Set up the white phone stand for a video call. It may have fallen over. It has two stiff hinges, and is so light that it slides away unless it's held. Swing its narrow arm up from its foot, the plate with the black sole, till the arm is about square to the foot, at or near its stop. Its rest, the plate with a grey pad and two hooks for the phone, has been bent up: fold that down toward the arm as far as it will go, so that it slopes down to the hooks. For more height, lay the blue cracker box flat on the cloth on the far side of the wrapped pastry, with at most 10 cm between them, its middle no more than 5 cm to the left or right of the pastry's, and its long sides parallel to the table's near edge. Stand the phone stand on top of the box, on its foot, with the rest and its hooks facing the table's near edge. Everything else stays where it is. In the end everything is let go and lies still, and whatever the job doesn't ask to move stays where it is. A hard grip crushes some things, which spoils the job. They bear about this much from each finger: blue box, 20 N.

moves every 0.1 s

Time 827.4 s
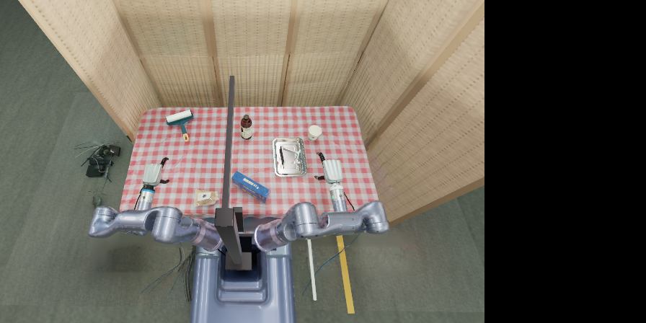C563 R585775381443563552503438579101e608719300 L401783381549573548505443582096e374718306

R484513485496497503494 L516503499487498495500
R469526471493495506494 L532507498475496489500
R461533463491494507500 L544508497471496486500
R462532464491494507500 L546510497470495487500
R462532464491494507500 L550513498473496488500
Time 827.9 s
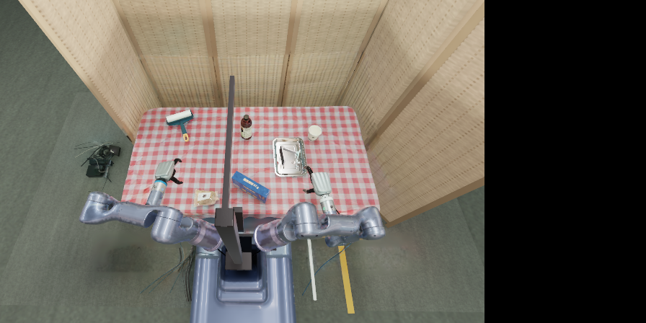C563 R569789367432563538501449586098e606725297 L419788380561577519490484598096e374706316

R462533464491494507500 L552515499477497489500
R462533463491494507500 L551519501481497491500
R462532463491494508500 L550521504484498492500
R461532464491494508495 L555519501484498492500
R461532464491493507495 L560516498484498492500
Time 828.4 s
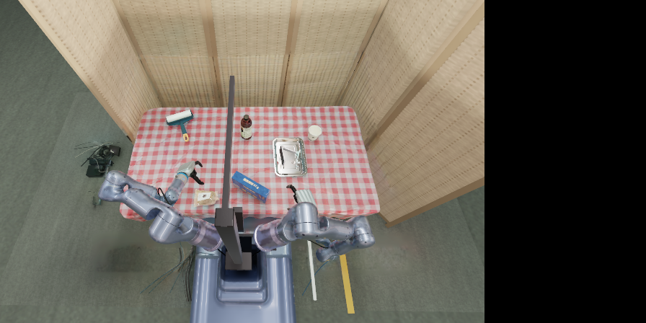C563 R549805348421558520496463593093e601736292 L445797380571570498485518597096e385709336

R461532464491493507500 L563514494484498492500
R461532464491494507500 L561514493484498493500
R476518478495497504500 L560516495485498493500
R492505493 L561518496485498492500
L538511497490499495500
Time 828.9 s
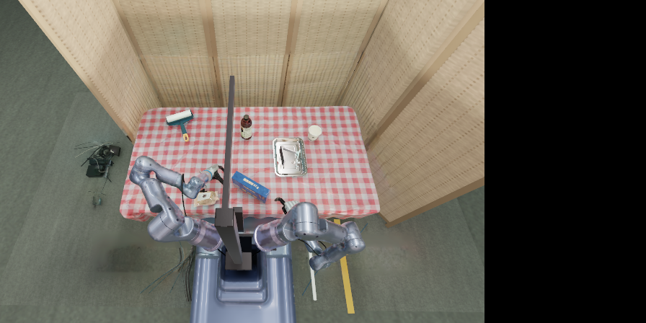C563 R538815338416554509492472596092e595744289 L473805378580558484485545588096e402715352

L514503498497500498500
hold
hold
hold
hold
R494501505 L506501496
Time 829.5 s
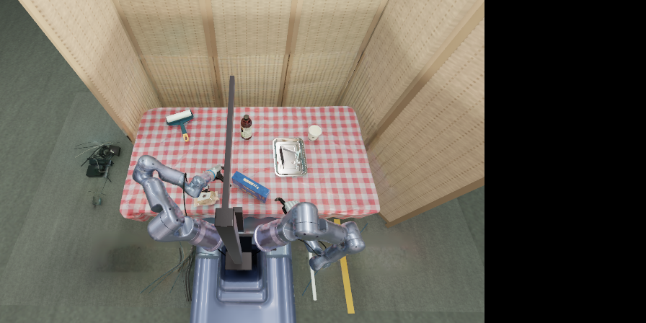C563 R537815338416554510493471596092e595744290 L475806378580557484485546587096e405716353

R489501509 L511501494
R487501509 L514501492
R490501507 L511500494
R491500506 L509500495
R494500504 L506499497
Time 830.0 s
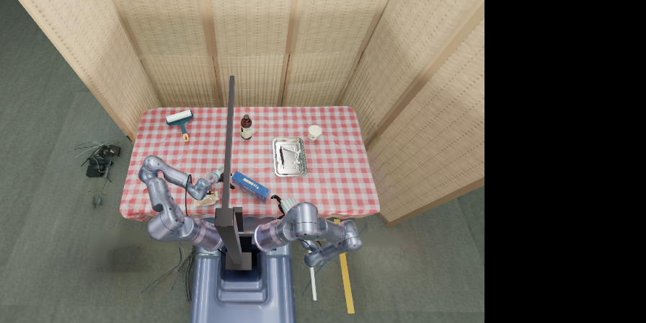C563 R533815341416554510493471596092e594746291 L480807375580557483485546587096e409719355

R495500503 L506499497
R495500504 L506499497
R493500505 L507499496
R493500505 L507499496
R494500503 L506500497
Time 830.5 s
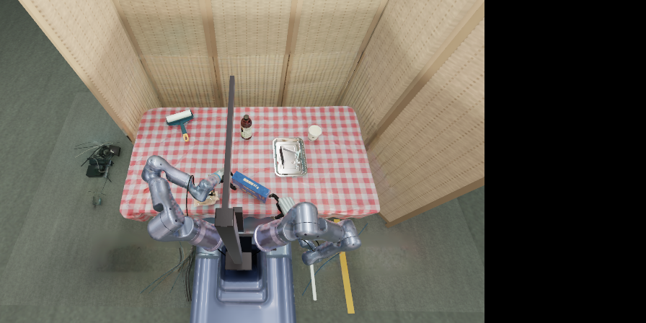C563 R530815343416554510493471596092e594747292 L482807374580557483485546587096e411720355

R497500502 L504500498
hold
hold
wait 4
R498499501
hold
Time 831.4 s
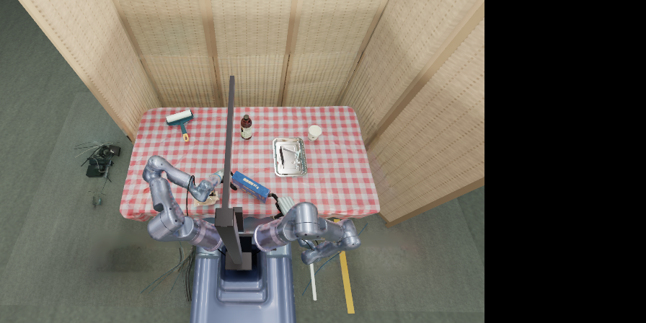C563 R530815344416554510493472596092e593747292 L482807374580557484485546587096e411720355

hold
hold
R497499501 L503500498
R497499502 L503500498
R497499501 L503500498
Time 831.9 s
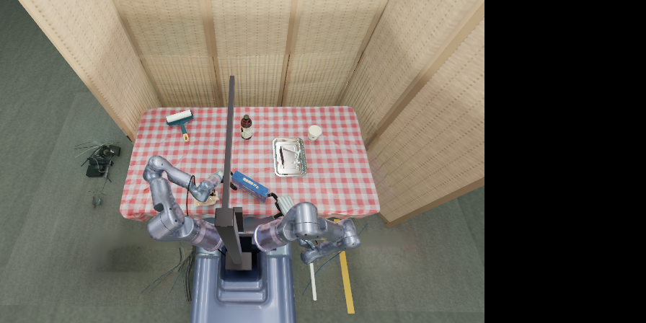C563 R529815344416554510493472596092e593747293 L482807374580558484484546588096e412721356

R498500500 L503500497
R498500500 L503500497
R498499500 L502500498
R498499500 L502499498
R498499500 L502499498
R498499500 L502500498
R498499500 L502500498
R498499500 L502500498
R498499499 L502500498
R498499499 L502500498
R498499500 L502500498
R498499500 L502500498
R498499499 L502500498
R495496508495497505500 L498496504496500502500
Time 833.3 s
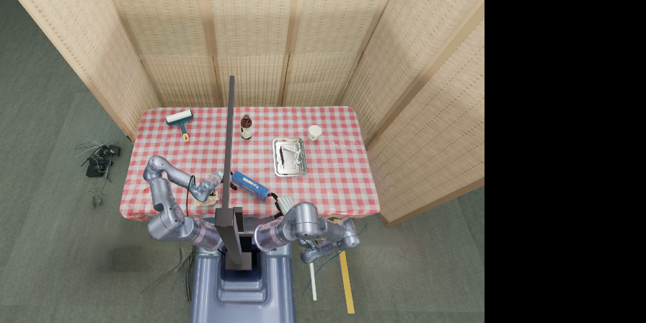C563 R529815345415553509493473596092e594746294 L482807374579558484484547587096e412719356

R492493516490495509500 L494493511492499504500
R491493523489494508500 L491492516492497504500
R489494525489494507500 L489493517492496504500
R487495526490494507500 L486495516492495504500
R487497525490494506500 L485496516493494503500
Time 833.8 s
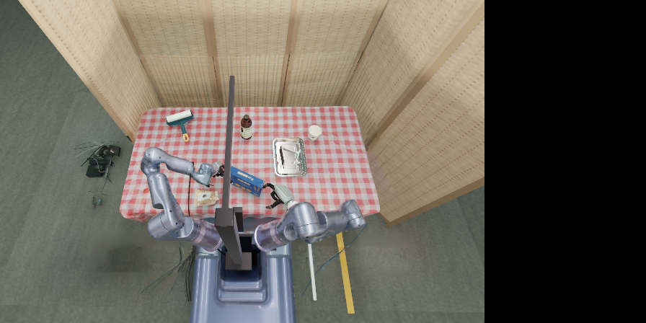C563 R524812356408539491487491599092e598738310 L474804382575563480473556579096e413708358

R485498524491494505500 L483498515493495503500
R483499524491494505500 L482499514493495503500
R483500522491494504500 L481500512494494502500
R483501522491494503500 L481501511494494502500
R482502522491494504500 L480502510493494502500
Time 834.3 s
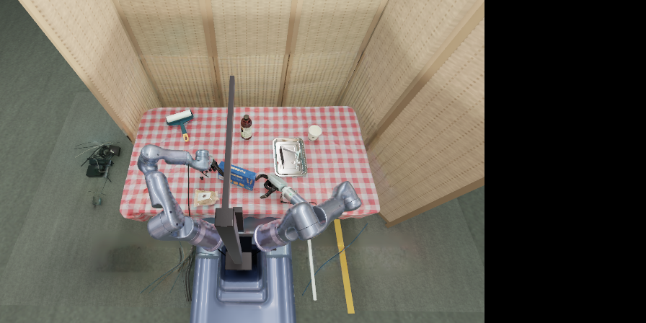C563 R516811367406528479479505598091e595733325 L465805389572566479465561571096e412703358

R480503521491494503500 L480502509493494502500
R478503519491494502500 L479503508493494501500
R476503518491493503500 L478504507493493501500
R476504517491493502500 L478505506493493501500
R475505515491493502500 L477506505493494501500
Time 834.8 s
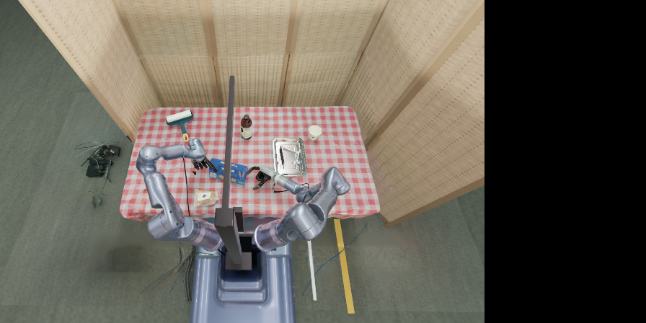C563 R505812380407516466469521593090e584729340 L452806394571567478455567559096e410704357

R475506513491494502500 L477508504492494501500
R474507512491493501500 L477508503492494501500
R475507511490493501500 L477508502492493501500
R475507511491493500500 L478509500492493501500
R484505505496495500500 L488506499495495500500
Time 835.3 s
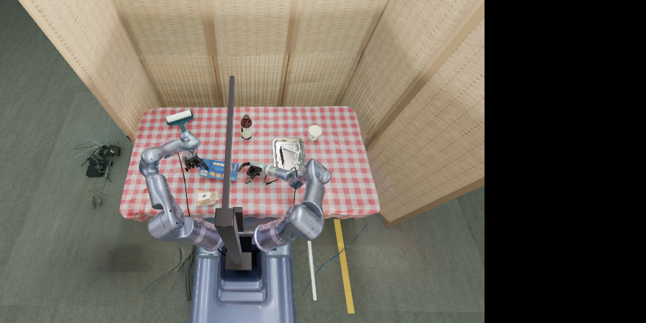C563 R494815387410506456461536585090e569730350 L440810397571566476449572547096e411709357

R485504504496495500500 L489506498495496500500
R484504506493497501500 L487507499494497499500
R482503505495495500500 L486507499494496500500
R488502501497496501500 L493504498496497500500
R490501500499497500500 L496502496497498499500
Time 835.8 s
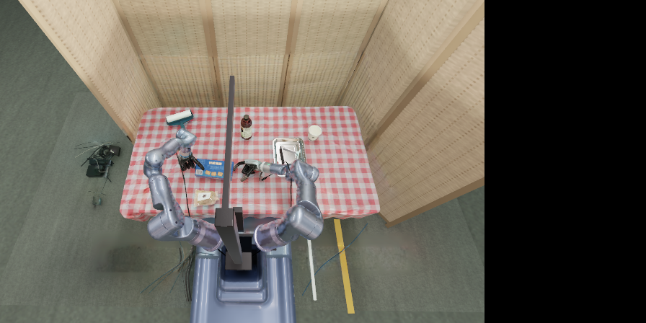C563 R488817390412501452457543580090e559732352 L434813397571565474447574540096e412713357

R489500500499498501500 L496501496498498499500
R489499501 L495501496499497499500
R490498500500498501500 L495500496499497499500
R490497500 L495500497
R490498500499498501500 L495500498
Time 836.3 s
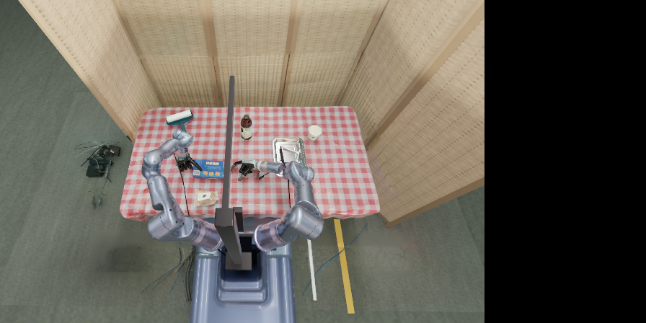C563 R484818391413501451456545578090e555734352 L430813396572565475446575538096e411714357

R491499500 L495500498499498499500
R493498498 L498499499
R496498498 L501499499
R498497499 L503499499
R498497500 L503499498
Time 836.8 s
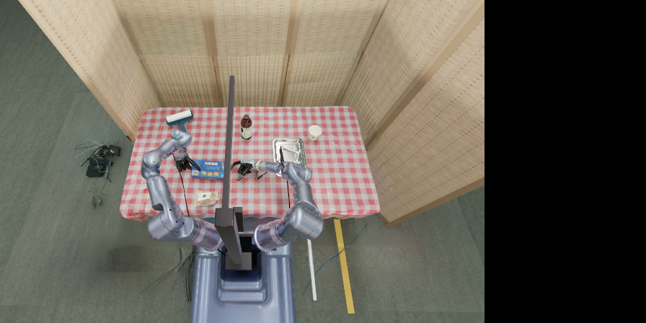C563 R483818391414501450455545577090e553734352 L428813396572565476445575537096e410714356

R498497500 L503499498
R498497500 L503499498
R497497500 L502499499
R497497500 L502499499
R498497500 L503499498
R498498499 L503500498
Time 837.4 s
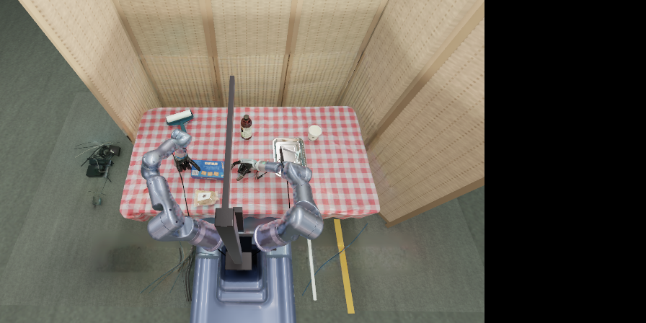C563 R483818391414501450455545577090e553734352 L428813396572565476445575537096e410714356

R498498499 L503500499
R498498499 L503500499
R498498499 L503500499
R497499500500499498500 L503501497498499499500
R497499500499499494500 L503502495496497499500
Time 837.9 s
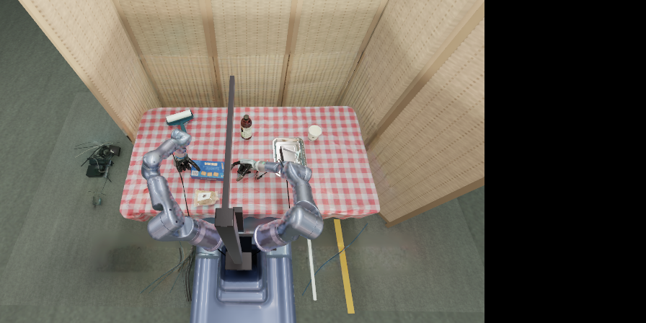C563 R482819390414503449456547577090e552733353 L428814396572564476445576535096e410714356

R498499502499500492500 L504503494496497499500
R498498505499500492500 L505503494496497499500
R498498504500500496500 L504502495497498499500
R499497502 L504501497
R499498501 L504500497
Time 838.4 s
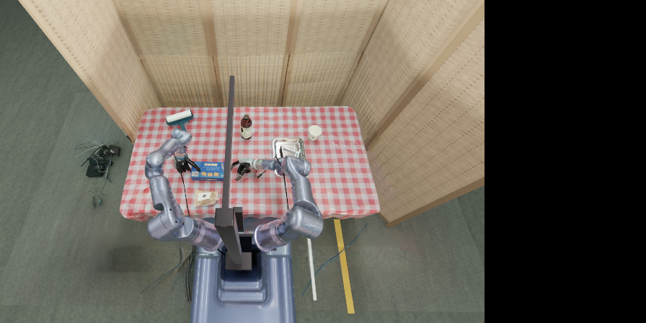C563 R482819391415510448460551576090e551727356 L428814395573564476444577531096e412716357

R499498501 L503500497
R499498501 L503500497
R499498500 L503500498
L503500499
L503500499
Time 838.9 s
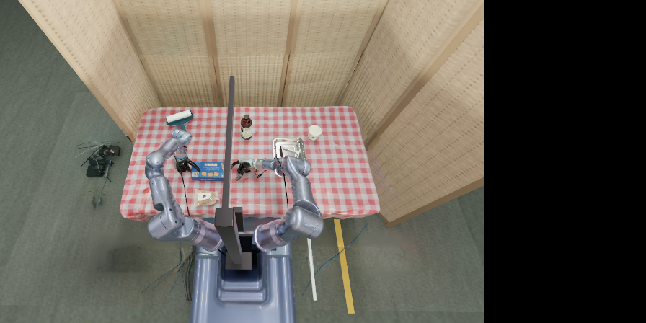C563 R482819391415510449460551576090e551727356 L428814394573563475444577530096e413716357

L503500499
L503500499
L503500499
L503500499
R514491501506496497500 L491494499501497497500
R529484502512492493500 L479487499502494496500
R541480513518490489500 L475485501505485493500
R547483518522488485500 L478486501507479490500
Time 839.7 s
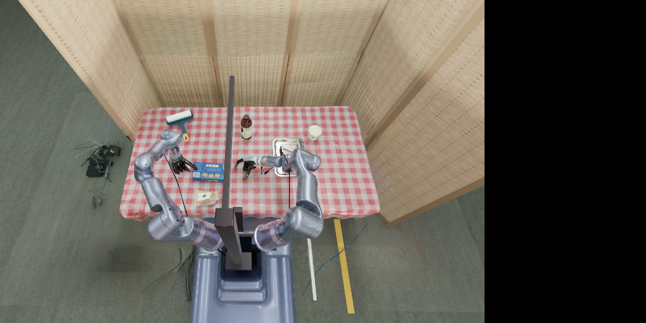C563 R491814390424527441454542578090e558717358 L425811394580558486447580528096e403713353

R549483520523487485500 L484488498508477488500
R551484520523487485500 L484489499509475488500
R553485519524487484500 L486489498509475487500
R552485517523488485500 L485489497509475488500
R552487517522488485500 L486488497509475488500
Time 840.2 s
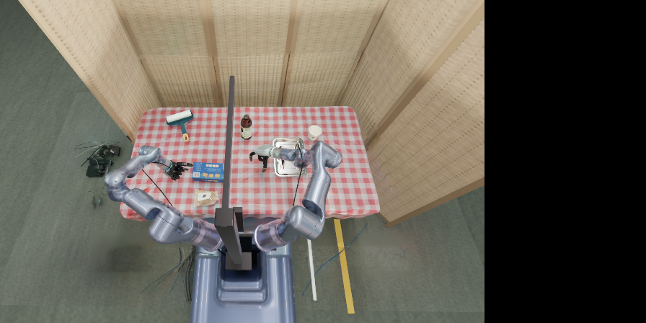C563 R517806399459575448439520576090e573702354 L422803395588531537460590519096e382710332

R553489517522487485500 L486488497509476488500
R551492515523486485491 L487489497509476487500
R549494514523486485491 L487490497509476487500
R546496512523487486487 L489495497505486494500
R546498512523486485491 L492500496501496500500
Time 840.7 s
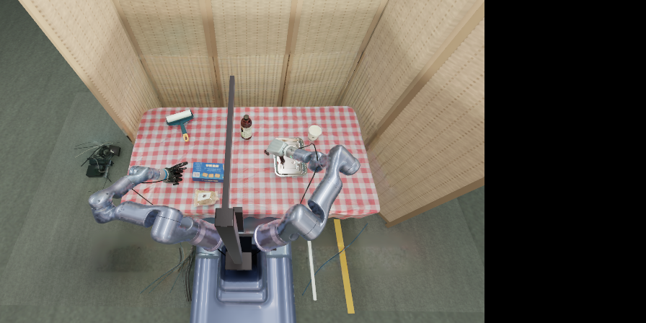C563 R538802407492597477423509564077e585699346 L419798394573508567472594519096e374711316

R546501510522486485488 L494501499
R547501512523486485492 L495503498
R546503511523486485489 L494503498
R545505509522486485492 L494503498
R544505508522485485488 L496502498
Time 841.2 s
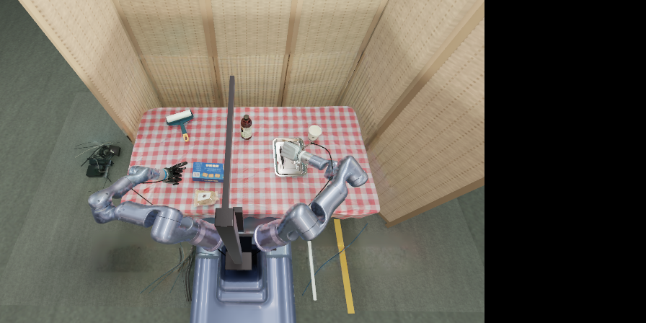C563 R563802415522594527409509541051e593708339 L419798394573508568472594519096e374710315

R545505508522485485491 L497501498
R526505502512491492500 L499501499
R507505496502498498500
R500502498
R504501500
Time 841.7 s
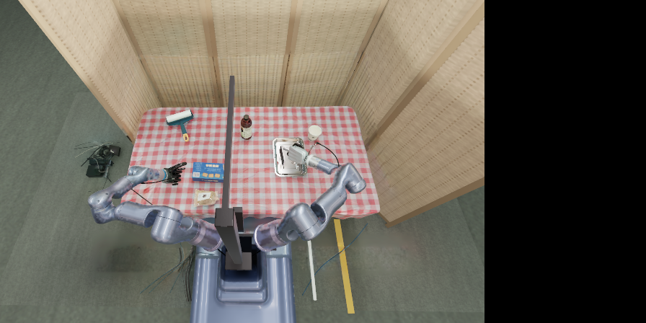C563 R570803416527586543406512533044e594716336 L418799394573509568471594519096e374710315

R505500500
R505501500
R504501500
R502501500
hold
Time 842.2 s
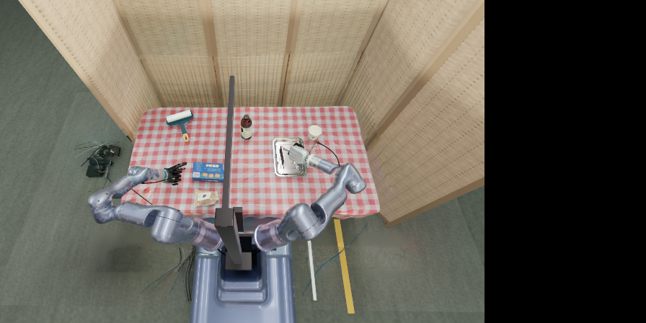C563 R572803416528586543407513534044e594716336 L418799394573509568471594519096e374710315

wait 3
R499515496
R497529492
R496522493
R497515499
R500514504
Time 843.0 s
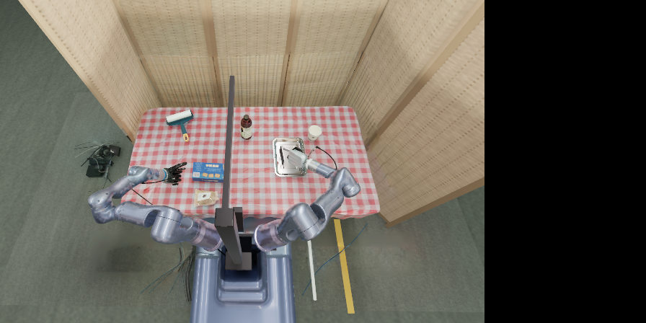C563 R572812415528586543407513534044e592724335 L418799394573509568471594519096e374710315

R498516502
R497512501
R498506500500499500460
R498502499500499500460
R499500500500500500494
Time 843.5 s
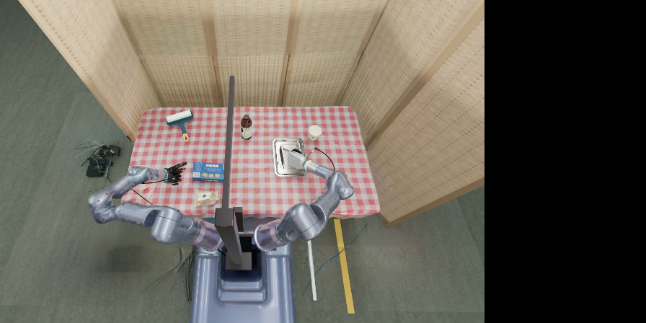C563 R571816415528586543407513534003e589730335 L418799394573509568471594519096e374710315

hold
hold
hold
R500489501
R500479501
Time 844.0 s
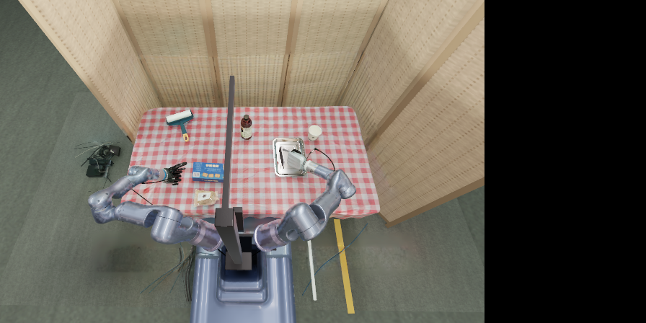C563 R571815414528586542407514533003e591727335 L418799394573509568471594519096e374710315

R502467504
R502462504
R502475504
R501490504
hold
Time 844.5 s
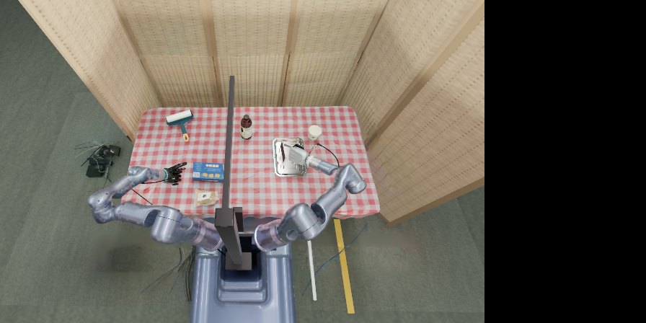C563 R572804415528586542407514534003e595716336 L418799394573509568471594519096e374710315

R499498501
R499498501
R499498501
R499498501
R499498501
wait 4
R487494499505496491500
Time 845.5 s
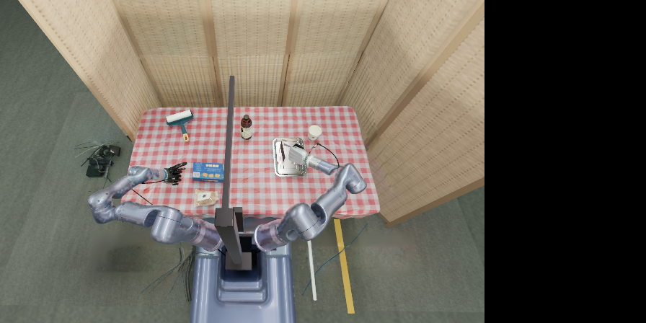C563 R571804415528586543407513534003e595715336 L418799394573509568471594519096e374710315

R475487498509493482500
R469484497508493481500
R473484498509495480500
R473486497509495480500
R479492496506497483500
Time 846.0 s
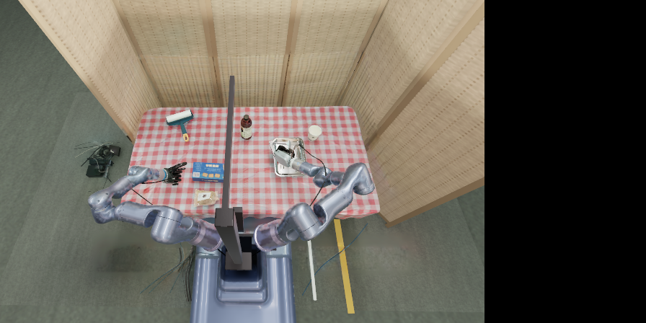C563 R555794415549556566414545526003e598708332 L418799394573509568471594519096e374710315

R486498494502499490500
R483500493501498495500
R488502494502499493500e488486522
R481499495504498488500e469468549
R478497498508497481500
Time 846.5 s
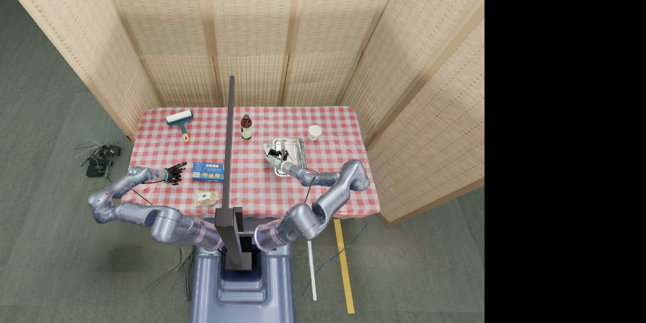C563 R545792413554538575424560524003e593709337 L418799394573509568471594519096e374710315

R472496499510495480500
R468503497509494480500
R465506496509493480500
R465511495509493480500
R465515495510493480500
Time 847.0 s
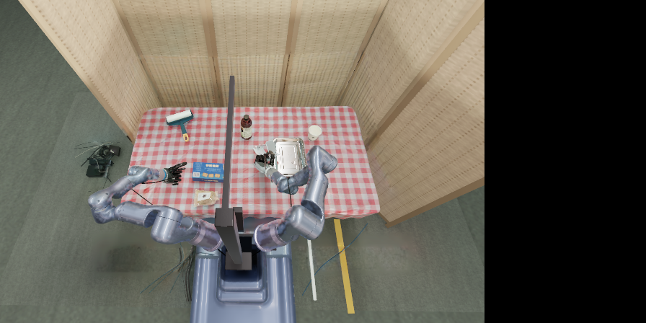C563 R529794412552502585448580530003e568713355 L418799394573509568471594519096e374710315

R465517496510493480500
R464518495509493480500
R468518495509493480500e446528499
R472518495510492480500e451528493
R480516496507494486500
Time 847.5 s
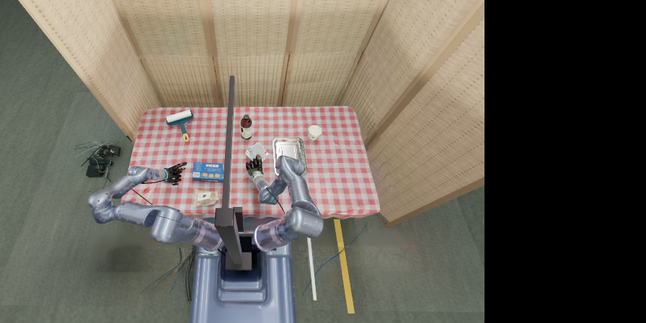C563 R514802411536470589475588540003e544727356 L418799394573509568471594519096e374710315

R487516496503497494500
R494515497502498496500
R497515497501498496500
R500510498
R501505498
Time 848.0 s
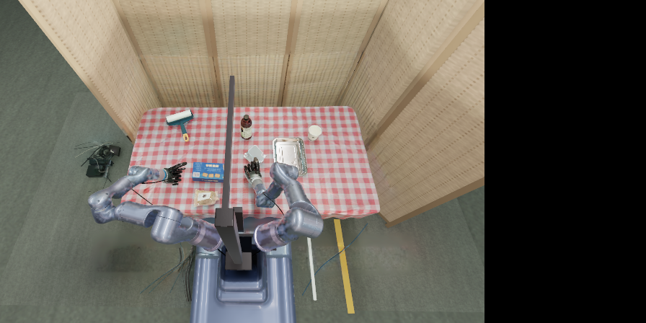C563 R511807411531465589479588542003e540733353 L418799394573509568471594519096e374710315

R501502499
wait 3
R500502499
R500503500
R500503500500500500514
R500502499500500500514
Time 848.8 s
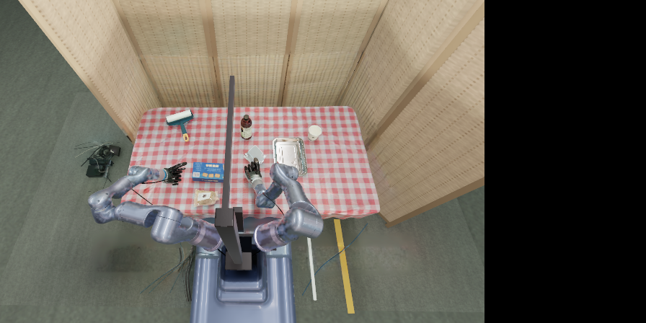C563 R512808411531465589479588542003e540734353 L418799394573509568471594519096e374710315

R500501499500500500508
hold
hold
hold
R500500500500500500518
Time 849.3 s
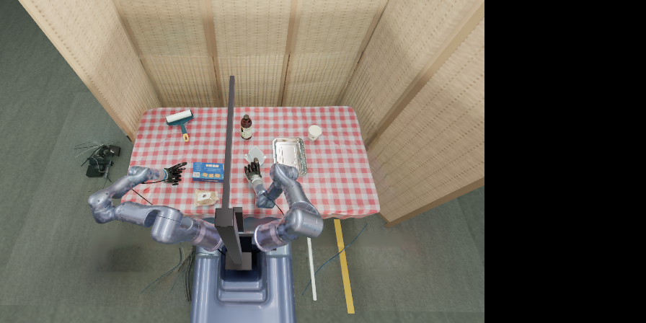C563 R511808411531465589479588542012e540734352 L418799394573509568471594519096e374710315

R500500500500500500518
R500500500500500500510
hold
hold
hold
R500500500500500500518
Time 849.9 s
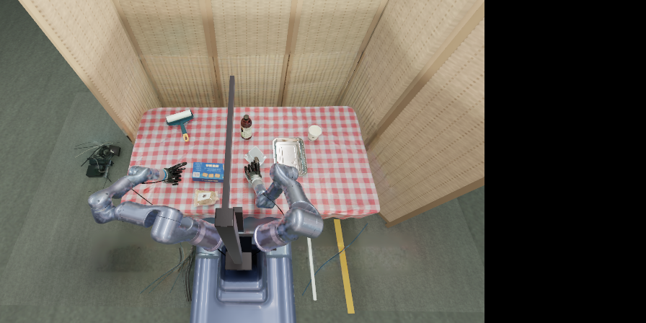C563 R511808411531465589479588542026e540734352 L418799394573509568471594519096e374710315

R500500500500500500518
R500500500500500500510
hold
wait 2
R493499486497501505500
R486497472494501510500
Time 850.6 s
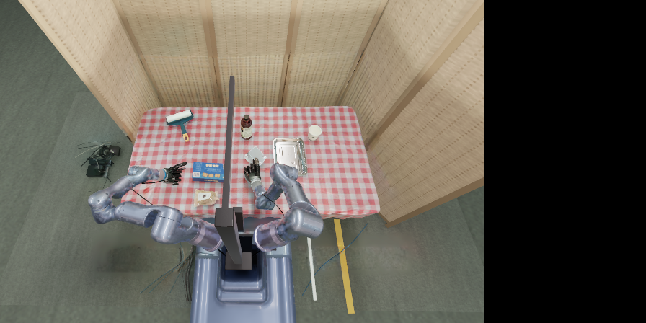C563 R511808408533467589477588541036e540734352 L418799394573509568471594519096e374710315

R488497471489501518510 L524493503500500500483
R497495479485502524510 L548487507500500500483
R504495482484502527513 L562482508502503501480
R506496481483502528510 L560484508502503501487
R506497479483501528513 L561489507502503501480
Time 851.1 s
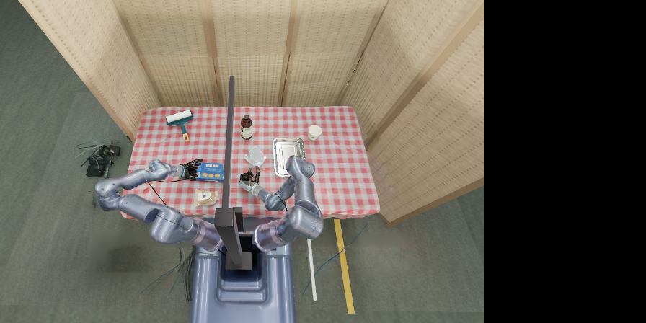C563 R509808394541515590436575516049e557727354 L442793397570508570472594517062e379710328

R507496479483501528511 L561493507501502501486
R508497478483501528514 L562499507501503501490
R508497478484501527511 L561503508
R507496477484501527513 L559511507501501500500
R507496478485501526510 L558516506
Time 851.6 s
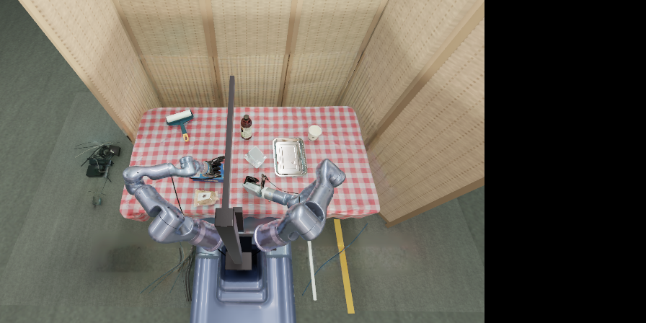C563 R512807381524563574406534501066e582724345 L472794402570507571472594518047e396721345

R507496479486500526513 L558522505501501500500
R507496478486500527511 L558524506
R506495478486501527513 L558526505
R505495477485501528511 L559525505500500500500
R502496486492500516506 L536515502
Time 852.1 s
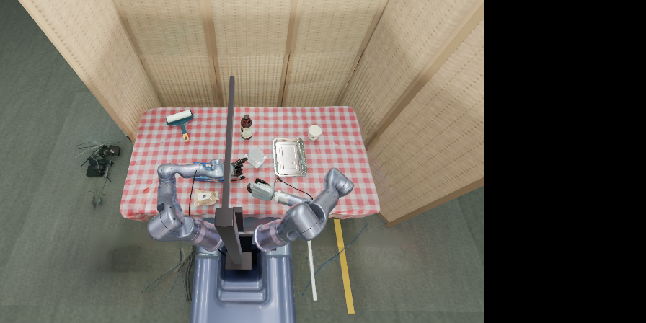C563 R515806371490584553401487501081e588728338 L499806405570507571472594519047e419733353

R500498495500499504500 L514504499
L499500502
hold
hold
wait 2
L513503504500503502500
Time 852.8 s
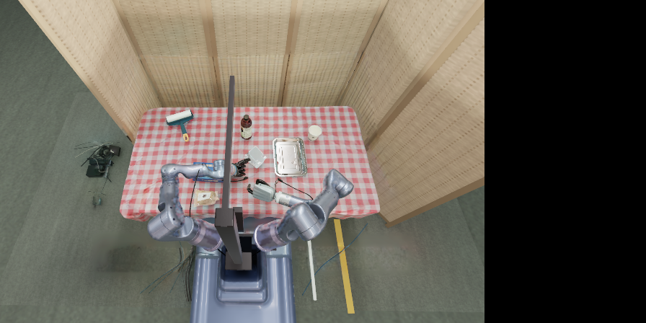C563 R515806370488584553401485501082e588729337 L502807405571507570471594519047e423734354

L527506508499506503500
L529503509499504501500
L521501510
L513501509
L510500507
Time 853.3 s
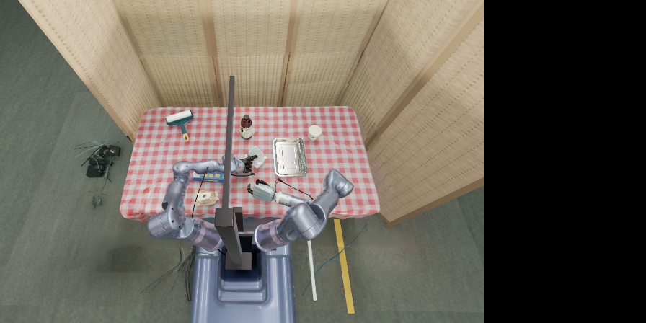C563 R515806370488584553401485501082e588729337 L511808411574509567470593520047e434733356

L506500503500500500460
L502500500500500500460
L500500499500500500489
hold
hold
